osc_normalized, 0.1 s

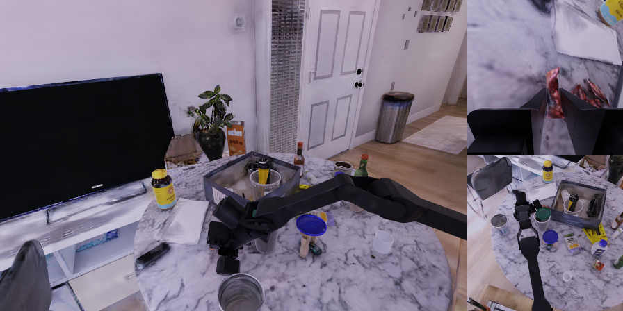R 585 302 30, 65 10 -75, 57 -72 40, 16. Camera 171 609 582, 66 -62 -43, -70 -71 -5

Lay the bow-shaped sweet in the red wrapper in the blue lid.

[0.001, -0.003, -0.002, 0.000, 0.000, 0.000, 0.75]
